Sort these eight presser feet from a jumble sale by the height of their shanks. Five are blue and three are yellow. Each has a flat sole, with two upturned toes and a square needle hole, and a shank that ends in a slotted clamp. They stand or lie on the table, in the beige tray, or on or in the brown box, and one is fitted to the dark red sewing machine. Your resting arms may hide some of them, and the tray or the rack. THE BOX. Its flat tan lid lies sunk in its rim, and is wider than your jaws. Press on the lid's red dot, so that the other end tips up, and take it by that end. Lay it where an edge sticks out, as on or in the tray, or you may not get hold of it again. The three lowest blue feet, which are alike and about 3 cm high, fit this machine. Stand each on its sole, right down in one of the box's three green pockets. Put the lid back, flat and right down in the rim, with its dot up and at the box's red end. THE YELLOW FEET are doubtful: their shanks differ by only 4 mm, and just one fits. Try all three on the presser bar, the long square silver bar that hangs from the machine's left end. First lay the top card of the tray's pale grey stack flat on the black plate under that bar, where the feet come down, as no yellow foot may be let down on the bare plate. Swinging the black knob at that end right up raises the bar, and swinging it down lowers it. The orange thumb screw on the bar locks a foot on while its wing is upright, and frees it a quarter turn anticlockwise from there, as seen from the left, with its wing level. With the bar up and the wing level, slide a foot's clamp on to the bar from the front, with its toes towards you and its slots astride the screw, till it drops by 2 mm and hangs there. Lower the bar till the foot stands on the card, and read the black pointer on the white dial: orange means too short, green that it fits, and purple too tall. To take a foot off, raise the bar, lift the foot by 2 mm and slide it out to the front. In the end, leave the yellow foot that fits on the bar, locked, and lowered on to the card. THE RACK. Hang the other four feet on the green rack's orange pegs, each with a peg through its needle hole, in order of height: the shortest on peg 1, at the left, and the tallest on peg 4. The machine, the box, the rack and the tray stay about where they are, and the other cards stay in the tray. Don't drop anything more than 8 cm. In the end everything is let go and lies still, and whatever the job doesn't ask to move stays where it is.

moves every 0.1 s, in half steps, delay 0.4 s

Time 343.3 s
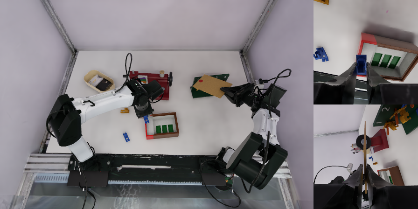C562 R576671358451532581524594477003 L488696338495595530596496529014

L586530487497520508490
L578532488497518508490
L564544487497516508490
L549556482497512508490
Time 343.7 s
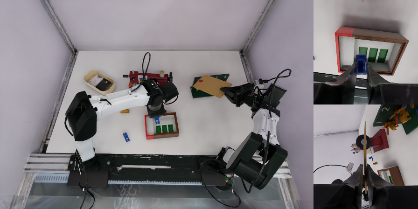C562 R576671358451532581524594477003 L503696337498595530598496519014

L527550481497508506490
L521552483499506504490
L520550485
L518552484
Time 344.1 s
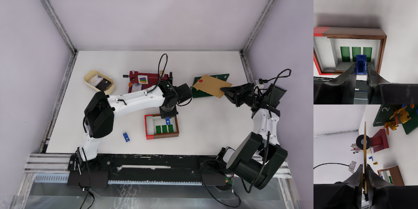C562 R576671358451532581524594477003 L514700337498595530599498512014

L511560481
L505562480
L504560482
L504556482
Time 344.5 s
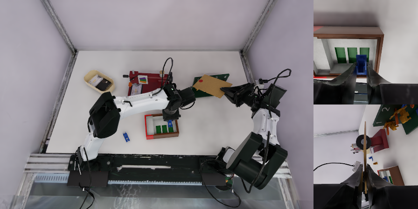C562 R576671358451532581524594477003 L516703336499595530599498510014

L506554485
L504552484
L502552484
L500548484
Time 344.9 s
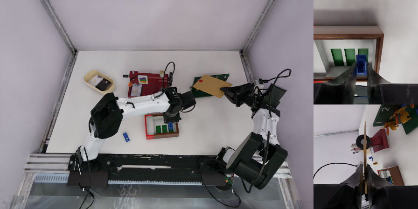C562 R576671358451532581524594477003 L517707335499595530600498509014

L500542486
L500538488
L500536488
L498536488
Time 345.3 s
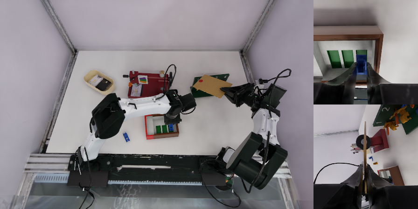C562 R576671358451532581524594477003 L517710334499595530600498508014

L498536488497498506490
L497532490
L497520494
L498506500
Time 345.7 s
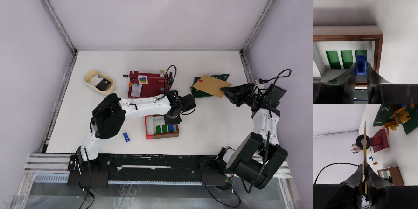C562 R576671358451532581524594477003 L518710334500595530600498509014

hold
L502494502
L500494502
L500494502
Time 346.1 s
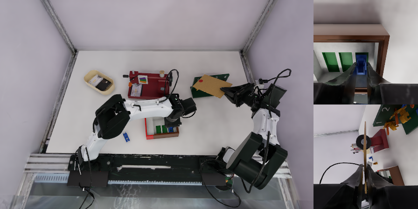C562 R576671358451532581524594477003 L517715332497596528600501509014

L500494502
L500494502
L500494500
L500494500
L500494500
L501498504
L503500508502498498490
L503502508
L503506506
L504508503
L504510501
L500510500
L498510502
L498510502
L500508502
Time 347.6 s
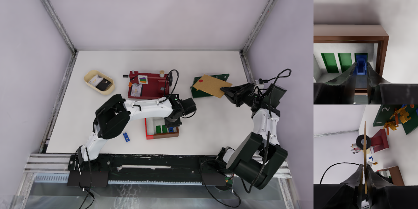C562 R576671358451532581524594477003 L518715332498596529600499509014

L500508502
L498508502
L498506500
L498506500
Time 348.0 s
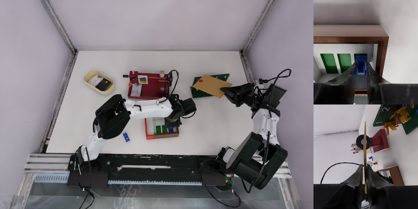C562 R576671358451532581524594477003 L518716332498596529600499509014

hold
hold
hold
hold
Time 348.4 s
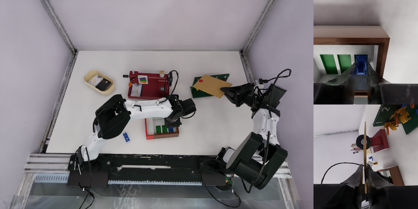C562 R576671358451532581524594477003 L518716333498596529600499510014

L500502500500502502514
L500502500500502502508
L500502500500500502507
hold
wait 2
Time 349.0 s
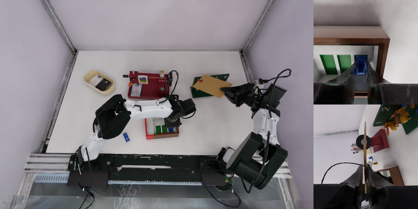C562 R576671358451532581524594477003 L518716333498595530599499510024

L502496500
L502486500
L502476500
L502468502
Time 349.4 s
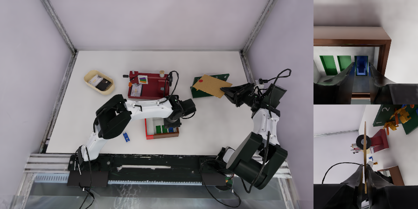C562 R576671358451532581524594477003 L517717333497596529599500510022

L500464502
L498460502
L498456502
L486436500
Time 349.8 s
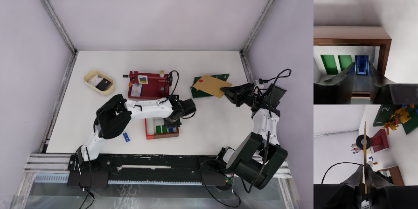C562 R576671358451532581524594477003 L517716333496596529599501510022

L472418496501498496500
L447420491501496494500
L425424488503492492500
L407444487501488494500
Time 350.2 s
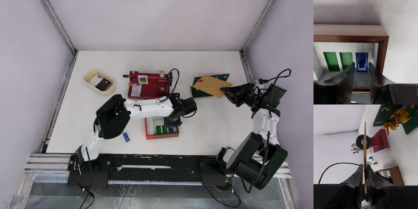C562 R576671358451532581524594477003 L517714333495596529599502510022

L401464489501486496505
L402478491501484496505
L409482490501484494500
L415482490503484492500
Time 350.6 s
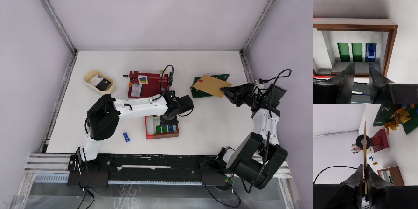C562 R576671358451532581524594477003 L508705330496596529599501511022

L418482493505482491500
L418486493505482491500
L415494490505480493507
L415498490503480492507
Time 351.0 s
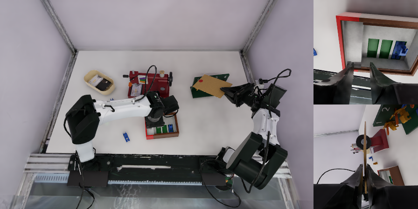C562 R576671358451532581524594477003 L493703327492596527598504518026

L416502491503480492505
L420510491503480492500
L431514491503480494500
L441518492503482494500
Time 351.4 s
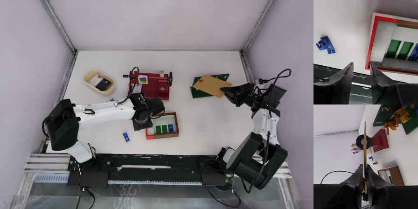C562 R576671358451532581524594477003 L479703324490596527597502525033

L452516494503484494500
L464514497505486495500
L472512498505486495500
L478514501505488495500
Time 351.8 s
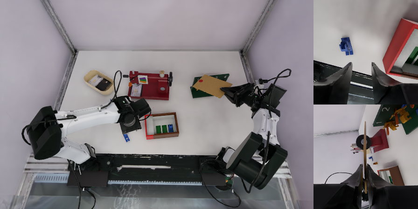C562 R576671358451532581524594477003 L467705322488596526594502534033

L480516501503488494500
L482514502503488494500
L484512502503490494500
L484512500503490494500
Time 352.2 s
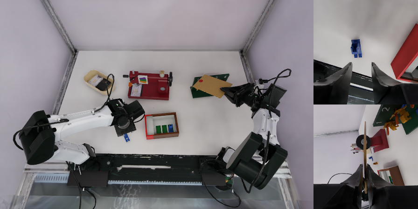C562 R576671358451532581524594477003 L462707321488596526592501538033

L484512500503490496500
L488508500503492496500
L494504503503494496500
L496502503503496496500
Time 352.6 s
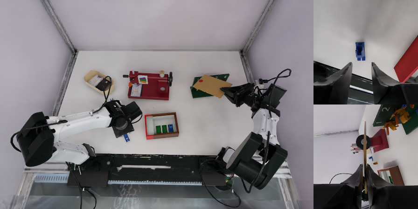C562 R576671358451532581524594477003 L460709321487596526591501542033

L496502503503496496500
L494502501503496496500
L496502501
hold
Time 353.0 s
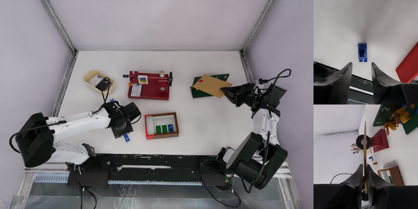C562 R576671358451532581524594477003 L459709320487596526590501543033

hold
hold
hold
hold
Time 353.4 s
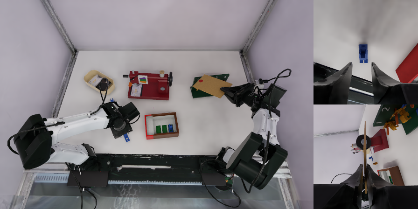C562 R576671358451532581524594477003 L458710321488596527590499544033

L498514502
L497524506500498500500
L497528508
L501528506
L505526507
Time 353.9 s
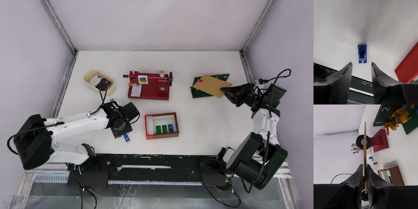C562 R576671358451532581524594477003 L458710321488596527589499545033

L503524504498502500500
L503522504
L504522503
L504522501
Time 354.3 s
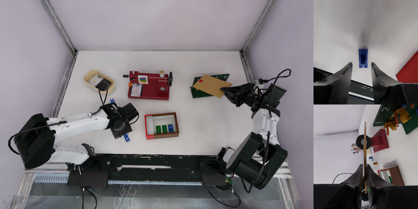C562 R576671358451532581524594477003 L458714322488595527588498547033

L502516498
L503510496
L502506498
L503506496
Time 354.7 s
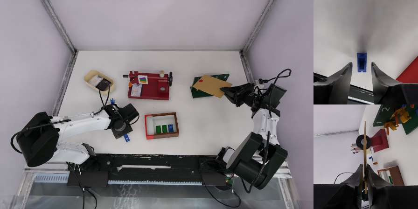C562 R576671358451532581524594477003 L458716322488595527588498548033

L501506496
L501506496
L499506494
L501504496
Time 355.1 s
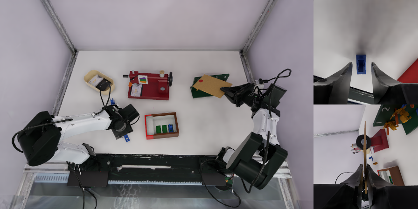C562 R576671358451532581524594477003 L458717323488595528588497548033

L501502496
hold
hold
hold
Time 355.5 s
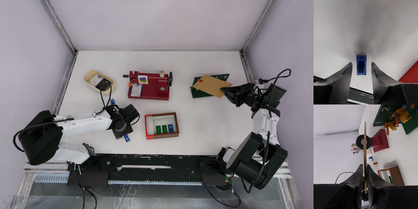C562 R576671358451532581524594477003 L458718322487595527588498547033

hold
hold
hold
L500500500500498500467
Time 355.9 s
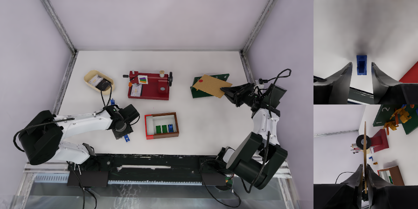C562 R576671358451532581524594477003 L458718322488596526589499546033

L500500500500498500467
L500480500500498500479
L500462500500500500487
L502446500500500500487
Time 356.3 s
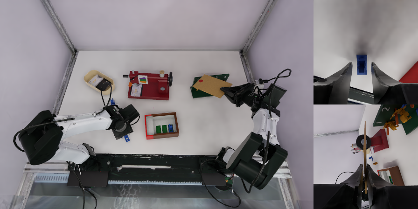C562 R576671358451532581524594477003 L458718322488596526589499546022

L505430505502500498487
L507440507
L504460503
L498476500
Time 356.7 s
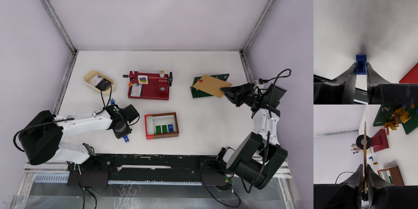C562 R576671358451532581524594477003 L457716321486596525589501546014

L502480500
L505480505
L507480505
L507482507
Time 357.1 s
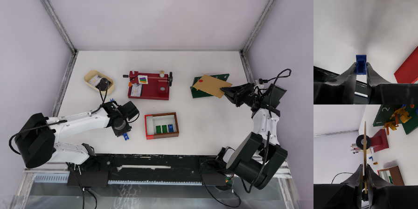C562 R576671358451532581524594477003 L458711322487596526589500546014

L505488505
L502494502
hold
hold
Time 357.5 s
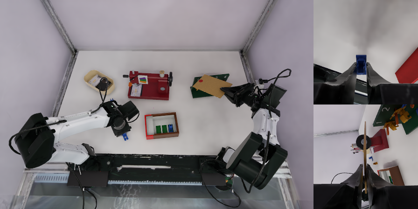C562 R576671358451532581524594477003 L458710322487596526589499546014

hold
hold
L517484496502506500490
L533468492500514500490
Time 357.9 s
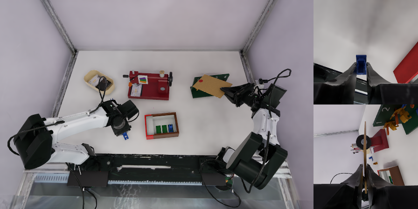C562 R576671358451532581524594477003 L458709322488596526589499546014

L557458498500520500490
L570460501500524502490
L563474500497522506490
L564486505497522508490
L567490511497520508490
L567494515497520508490
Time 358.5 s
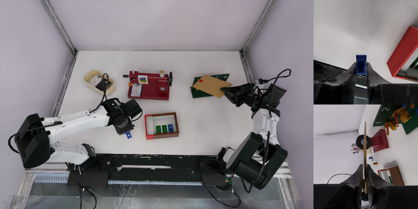C562 R576671358451532581524594477003 L466702323493595529592495538014

L572500520497520506490
L574506520497520506490
L570508520497520506490
L576512522497520506490
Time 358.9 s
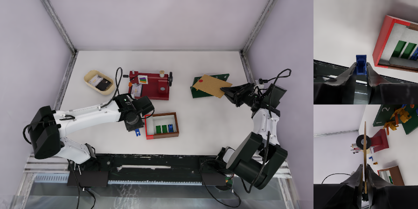C562 R576671358451532581524594477003 L479698325495595529595496529014

L575514524497518506490
L573514524497518506490
L573520524497518506490
L574526522495518505490
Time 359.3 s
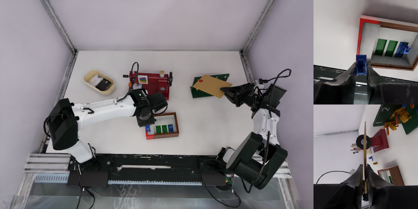C562 R576671358451532581524594477003 L491698329497595530598496522014

L558526516495516505490
L540540505495512505490
L521552493495510505490
L514560486496508503490
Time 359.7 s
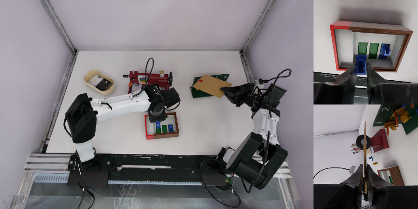C562 R576671358451532581524594477003 L503698334499595531599497515014

L512564484496506501490
L506562485496504501490
L502558484
L504554486
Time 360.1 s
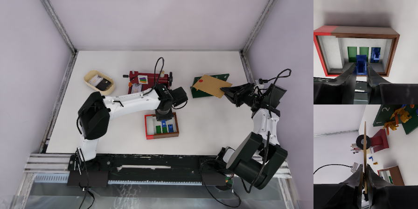C562 R576671358451532581524594477003 L508702335498595530599498512014

L502552486
L500550486
L500548486
L500548486
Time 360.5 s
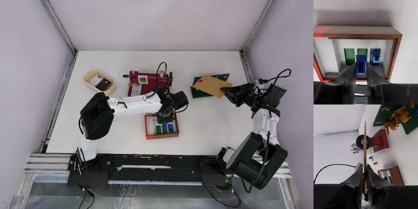C562 R576671358451532581524594477003 L509706334499595530599498511014

L500548486
L498544486
L498538488
L497534490
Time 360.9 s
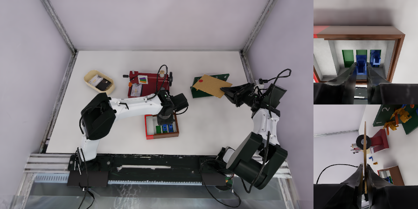C562 R576671358451532581524594477003 L510709333499595531599498510014

L497532492
L495532489
L495530491
L497518494
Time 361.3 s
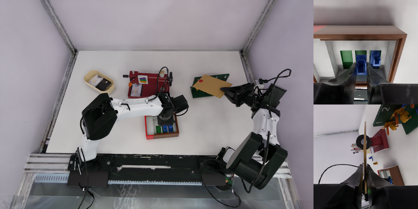C562 R576671358451532581524594477003 L510710333500595531600497510014

L503506496
L504498501
hold
hold
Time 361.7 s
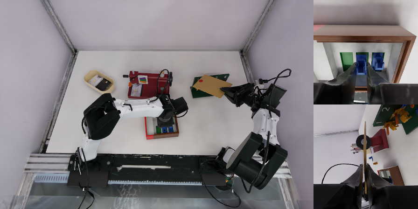C562 R576671358451532581524594477003 L509715332497596529600500510014

hold
hold
hold
hold
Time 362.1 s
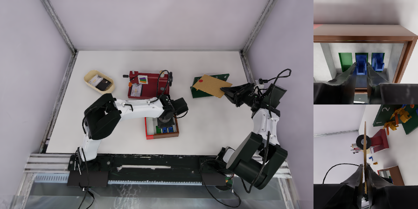C562 R576671358451532581524594477003 L509715332498596529599499510014

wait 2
L499500504
L501504506
L501506506
L503508504
L504510501
L504512501
L504510501
L502508502
L498508502
L498508502
L498508500
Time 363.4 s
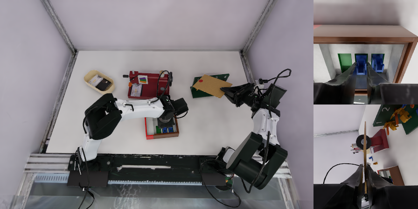C562 R576671358451532581524594477003 L510715332498596529599499510014

L498508500
L498506500
hold
hold
hold
